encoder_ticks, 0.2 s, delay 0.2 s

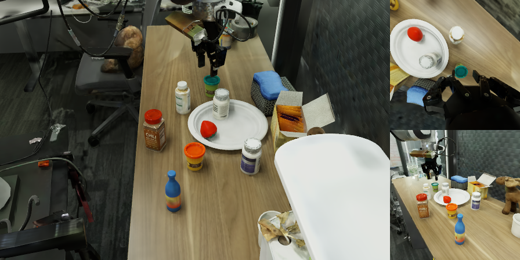R joints 7 27 10 -92 -5 119 -5, 658 183 94, 0 2 -100, -38 92 2, 53. Camera 428 -697 635, 16 74 -65, 98 -22 -1
2127,2358,2162,1000,1992,3404,1994,53

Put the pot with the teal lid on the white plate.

2136,2396,2157,1047,1975,3390,2012,53
